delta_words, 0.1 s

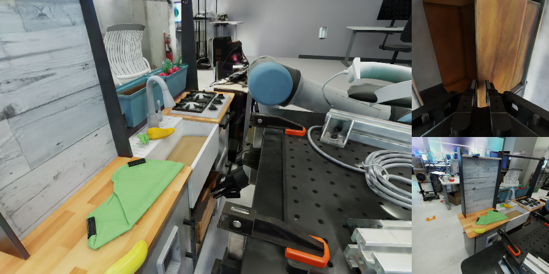R 40 628 660, -78 63 0, 61 76 -21, 14. Camera 752, 0 49 87, 100 0 0

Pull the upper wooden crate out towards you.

R right 40 up 2 near 13 tipaway 0 close 13
